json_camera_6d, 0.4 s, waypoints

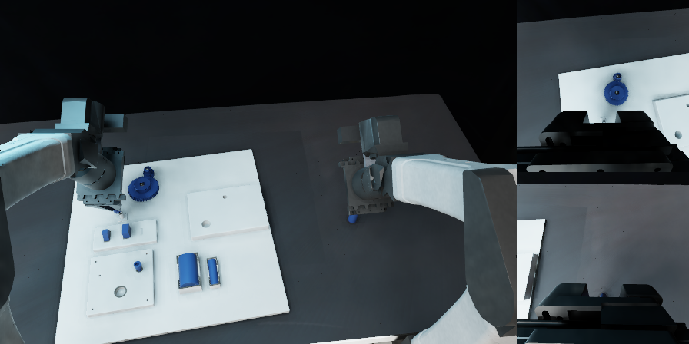R 186 74 820, -8 11 99, 99 -9 9, 13. L -272 67 806, -2 22 98, 100 -1 2, 10. Camera 707, 0 -65 -76
{"right": {"position": [0.186, 0.074, 0.820], "rotation": [-0.097, -0.990, 0.106, 0.992, -0.088, 0.086], "gripper": 0.013}, "left": {"position": [-0.272, 0.067, 0.806], "rotation": [-0.015, -0.975, 0.221, 1.000, -0.011, 0.018], "gripper": 0.010}}

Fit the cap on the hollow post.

{"right": {"position": [0.186, 0.074, 0.820], "rotation": [-0.097, -0.989, 0.107, 0.992, -0.088, 0.086], "gripper": 0.000}, "left": {"position": [-0.268, 0.069, 0.807], "rotation": [-0.010, -0.974, 0.226, 1.000, -0.006, 0.018], "gripper": 0.000}}
